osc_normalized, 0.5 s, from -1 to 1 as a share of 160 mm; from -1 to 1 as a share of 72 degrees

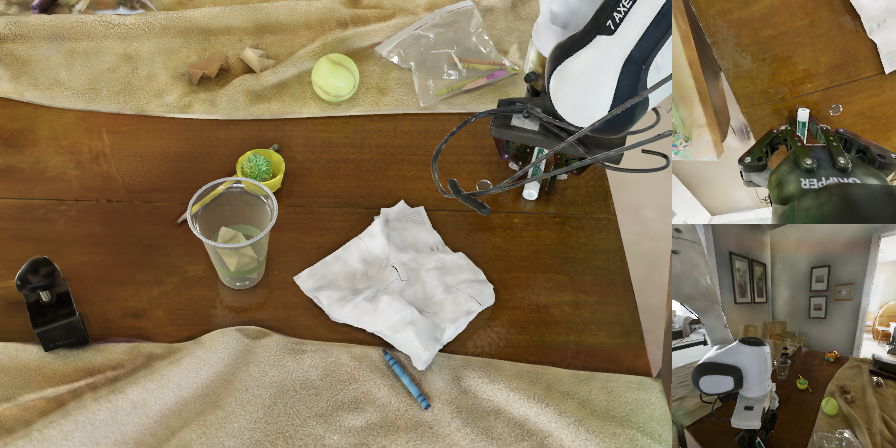R 330 -177 13, 0 0 -100, 100 0 0, 34. Camera 356 564 785, 19 -60 -78, -95 -30 0

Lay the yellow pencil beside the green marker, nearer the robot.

[0.171, 0.060, 0.401, 0.000, 0.003, 0.295, 0.13]
